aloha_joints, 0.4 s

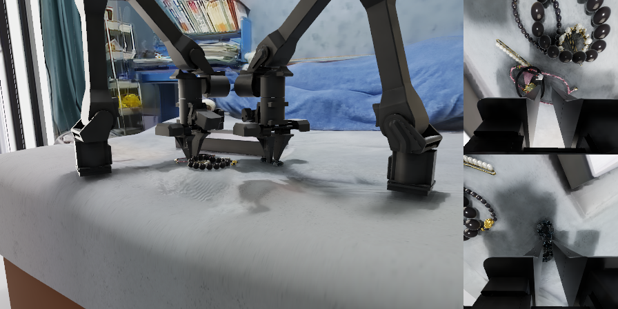R joints -8 105 64 -49 0 14, 178 -53 13, 0 0 -100, 66 -75 0, 12. L joints 7 91 46 -45 0 76, 182 152 12, 0 0 -100, -89 46 0, 16. Camera -605 -127 172, 96 21 -19, 22 -98 -1
[0.125, 1.593, 0.803, -0.782, -0.002, 1.323, 0.19, -0.147, 1.841, 1.124, -0.859, 0.002, 0.249, 0.14]

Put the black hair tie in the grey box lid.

[0.125, 1.593, 0.803, -0.782, -0.002, 1.323, 0.21, -0.147, 1.837, 1.130, -0.869, 0.002, 0.249, 0.00]
